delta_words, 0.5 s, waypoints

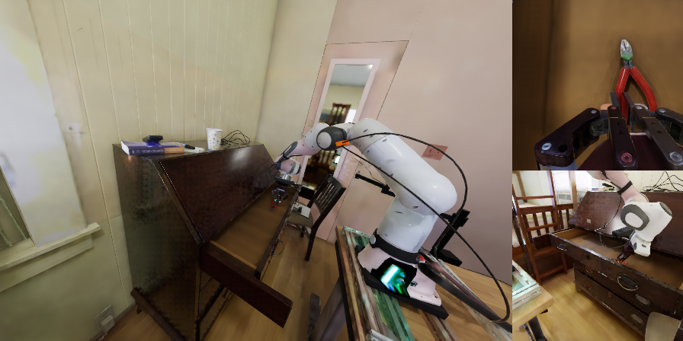R 239 525 898, -20 86 -48, -91 2 42, 10. Camera 438, 5 32 95, 99 -16 0

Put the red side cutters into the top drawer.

R left 4 down 7 away 5 tipaway 1 cw 1 tipleft 1 close 10
